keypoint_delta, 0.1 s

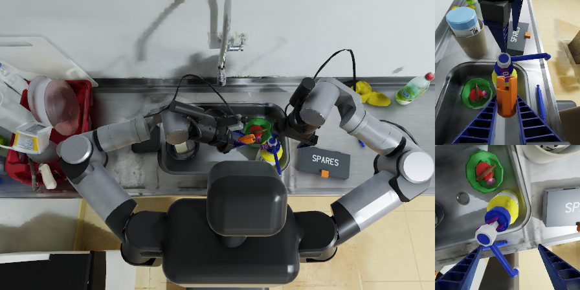R 238 926 336, -9 100 3, 95 9 -29, 85. L 91 914 339, 81 59 2, 3 0 -100, 28. Camera 1218, 0 94 33, 100 0 0

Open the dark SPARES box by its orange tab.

R531500485489496502498503501 L500500500499500528501500472
